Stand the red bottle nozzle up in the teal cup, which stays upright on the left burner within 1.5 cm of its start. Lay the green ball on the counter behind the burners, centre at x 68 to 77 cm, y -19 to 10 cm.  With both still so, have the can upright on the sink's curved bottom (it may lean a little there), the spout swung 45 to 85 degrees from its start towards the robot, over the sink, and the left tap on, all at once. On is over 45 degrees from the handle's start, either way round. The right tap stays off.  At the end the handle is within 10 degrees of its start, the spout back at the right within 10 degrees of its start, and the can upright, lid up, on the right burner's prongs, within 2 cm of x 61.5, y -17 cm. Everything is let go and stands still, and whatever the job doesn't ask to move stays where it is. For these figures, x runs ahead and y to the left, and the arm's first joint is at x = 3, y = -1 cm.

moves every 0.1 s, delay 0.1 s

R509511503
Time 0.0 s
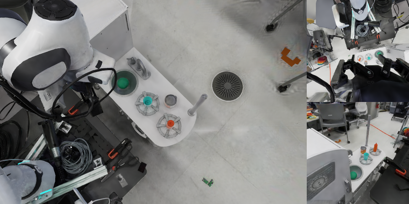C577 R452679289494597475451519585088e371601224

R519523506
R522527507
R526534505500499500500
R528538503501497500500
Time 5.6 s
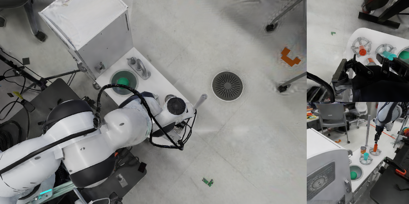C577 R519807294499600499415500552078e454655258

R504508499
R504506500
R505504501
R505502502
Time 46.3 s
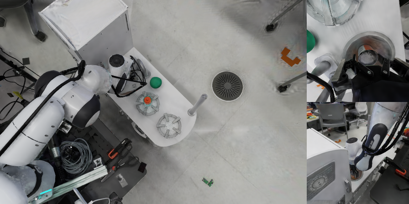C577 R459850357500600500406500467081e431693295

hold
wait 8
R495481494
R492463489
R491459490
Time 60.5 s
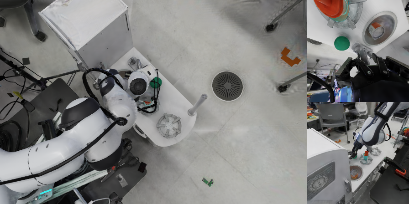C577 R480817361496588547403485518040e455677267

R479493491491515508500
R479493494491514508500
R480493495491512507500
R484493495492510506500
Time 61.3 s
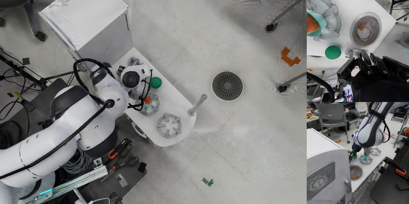C577 R470818364492591541410476537036e450673275

R492495495493507503500
R494494495494506503500
R496494494494505502500
R499494493495504501500
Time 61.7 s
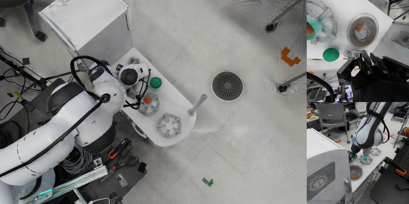C577 R468818365492592539412475540036e449672277

R501494492495503501500
R501494492496503500500
R502494492496503500500
R501494494496502500500
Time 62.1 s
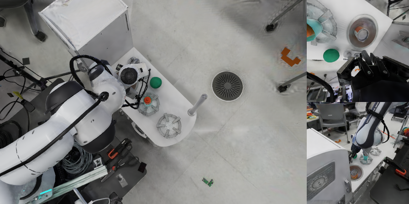C577 R468818364492592538413475542036e448671278

R498494495497501500500
R498496497
R498498497
R499501497
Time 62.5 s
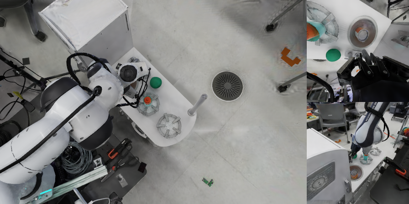C577 R468816363493593535413477543036e447668279

R500502498
R500502500
hold
R500501502
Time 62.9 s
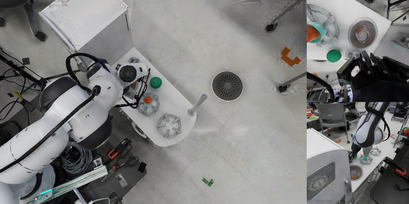C577 R468816362492593535413477544036e447668278

R500501502
R500501502
R500501502
R500501502
R500501502
R500501502
R501501502
R510503498503498499500
R519504494504495497500
R530506492506490494500
R537507494507487491500
R539508499508486490500
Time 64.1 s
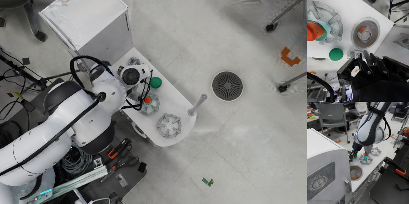C577 R474816360493593537410478537036e450670274

R536508504508487490500
R529507508507489491500
R524506510506490491500
R520505511505491492500
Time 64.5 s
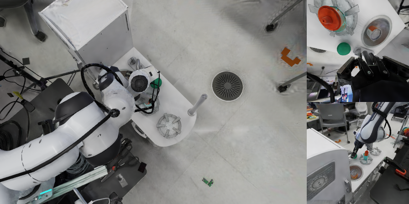C577 R483817359496591542405484525036e454674269

R517504511504491492500
R516503510504492493500
R515503509504493494500
R513503507503495495500
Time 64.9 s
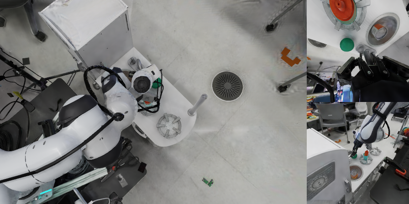C577 R487817360498590544402489518036e455677267

R512500505503495495500
R511498503503494494500
R508498503503494494500
R506499503503496496500
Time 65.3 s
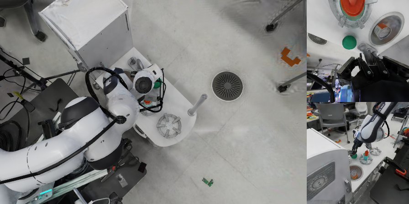C577 R489817361499589545401492514036e456678266

R504500503502497497500
R502501503502498497500
R502502503502498498500
R502502503501498498500
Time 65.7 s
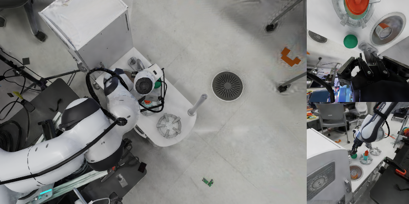C577 R489816361499589546401493513036e456678266

R502502502
R502501502
R502501502
hold
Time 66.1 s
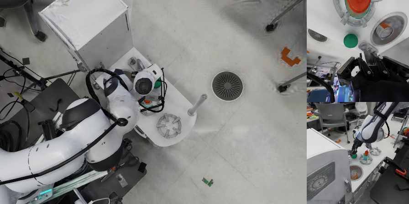C577 R490817361500589546401494511036e456679266

hold
hold
hold
hold
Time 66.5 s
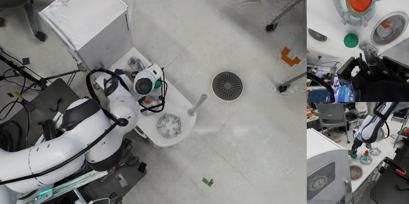C577 R490817361500588547401494511036e456679266

hold
R493491491500500500512
R487483482500500500512
R486477471500500500509
R486471462
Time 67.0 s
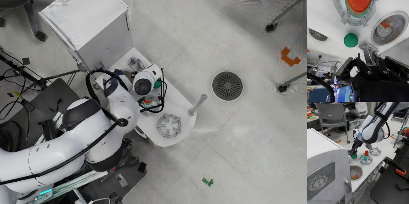C577 R489816360501588548401495512048e457677264

R489472460499501502500
R489474461498502502500
R484489468499506505500
R478504476499510508500
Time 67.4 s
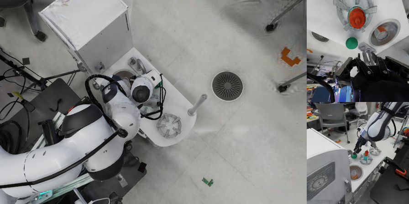C577 R488811352501588548401494514048e458673259

R471517491500516512500
R469525504501520514500
R475522508501517511500
R476520518501518511500
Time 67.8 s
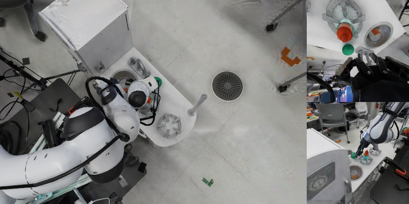C577 R480816351498587549405483527048e458675259

R477518526500520512500
R478514535501523513500
R478512542501524514500
R480509545501525514500
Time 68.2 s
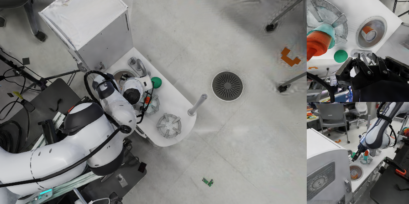C577 R473821359497586551415471543048e456680265

R482507545501525515500
R486504544501524514500
R489502542501523513500
R493504535500520511500
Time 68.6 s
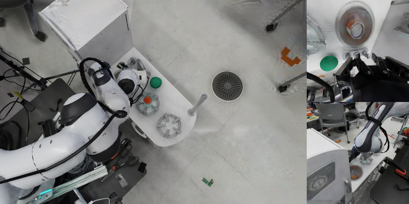C577 R467821372497584554431459560048e452685273

R495506530500517510500
R497514524499512507500
R498522521499508505500
R498525517499505504500
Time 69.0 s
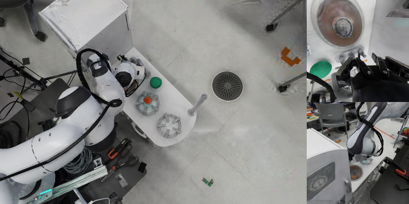C577 R466823381498583555441455567048e448689278

R498526514499503503500
R498517506498503503500
R497507501498502502500
R496500502499506505493
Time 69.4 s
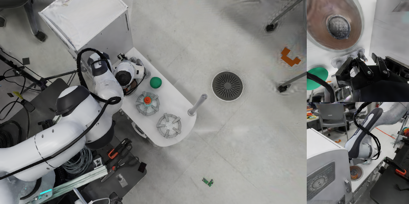C577 R465829383498583555442454567048e446694280

R495495505499510508493
R494494506500514511492
R493494507501516513500
R494495506502518515493
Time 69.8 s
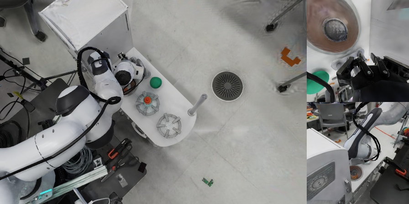C577 R465828384498583556453449572037e446695280

R496498505502520516500
R498499504503522517493
R499500504503522518500
R498500505503523519491
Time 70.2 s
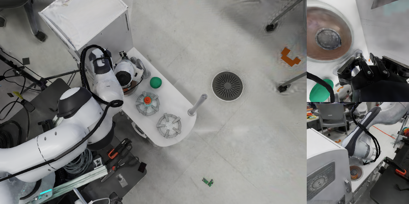C577 R464827385496581559475442577029e447696279

R498501505503523519500
R498500506503520517495
R498500507503517515500
R497500508502513511500
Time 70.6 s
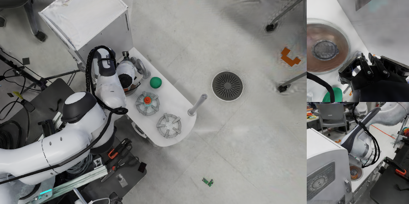C577 R464827386495578562498437578023e448699276

R497500508501509508500
R496499509500506505500
R496498509500504504500
R496498508500503503500
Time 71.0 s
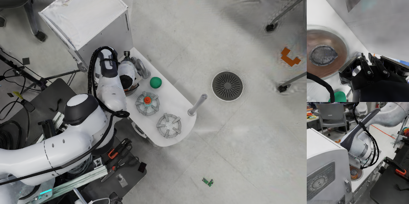C577 R464828387495577564505436577023e448701276

R496498507500503503500
R496498506500502503500
R496499506499502503500
R496499505499502502500
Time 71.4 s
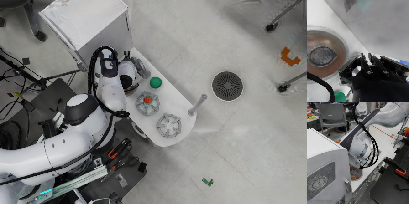C577 R464828388495577564507436577023e447701276

R496499505
R496499504
R498499501
hold
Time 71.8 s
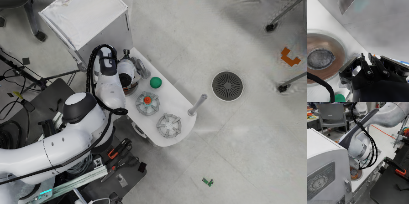C577 R463827390495577564509436577023e446701277

R501500497
R501500497
R500500497
R500499498
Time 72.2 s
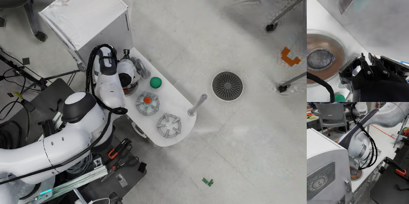C577 R463828390495577564509437577023e446701278

R499498499
R499498499
R498499499
R497500499
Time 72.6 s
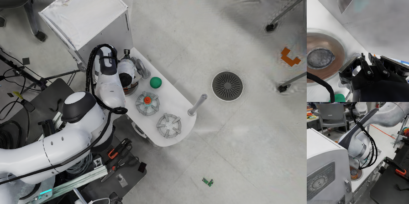C577 R463827390495577564509437577023e446701278

R497500498
R498500498
hold
hold
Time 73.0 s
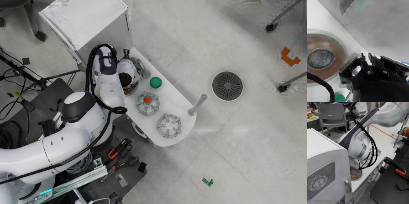C577 R463828389495577563508437577023e446701278

hold
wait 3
R499494490
R498488481
R499479475
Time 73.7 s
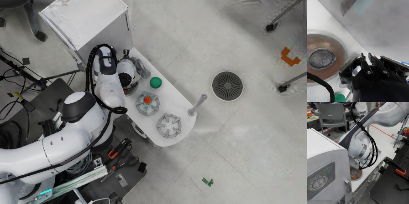C577 R462827388495578563509438578023e448699276

R500472474
R499474479501498499508
R497480484501495498508
R495490490500489495513
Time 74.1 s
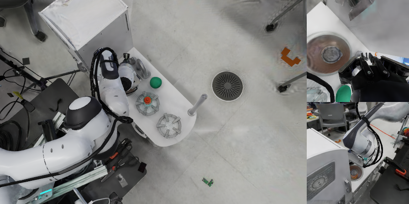C577 R463822380494578562510438578031e452694272

R494499495498483493507
R493504496497478491513
R494507496495474489508
R494506496495472488515
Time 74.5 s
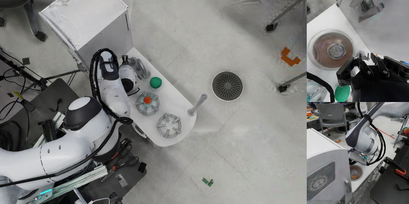C577 R462823376489580558494441580046e452690272

R494506497495472488509
R494506498495471488514
R494507497495471488508
R494508497495471489514
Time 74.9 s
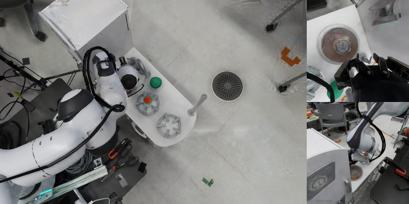C577 R460825373484585549468448579063e450685276

R494509496495471489508
R494510496495471489514
R494510496495470489508
R494511495495470489514
